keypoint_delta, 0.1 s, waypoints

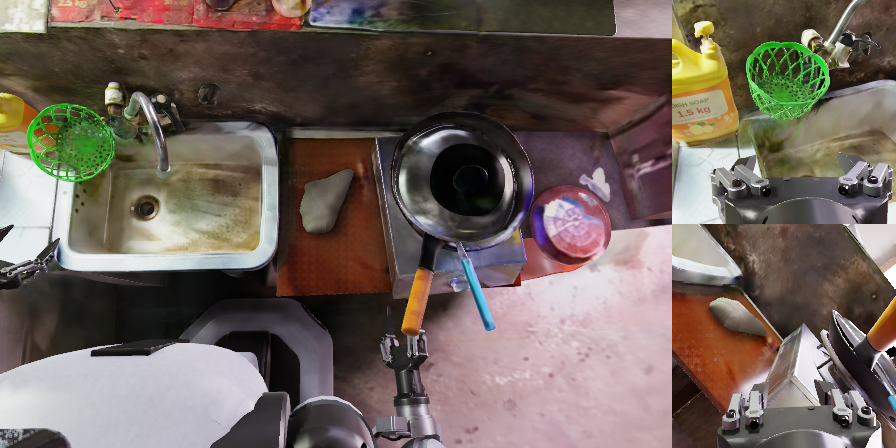R 182 870 3, -6 25 97, 61 -76 23, 52. L -523 794 139, 21 57 79, 96 2 -26, 90. Camera 1113, 6 98 20, 100 -6 0

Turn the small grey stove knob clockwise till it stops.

R530508494515502500497500499
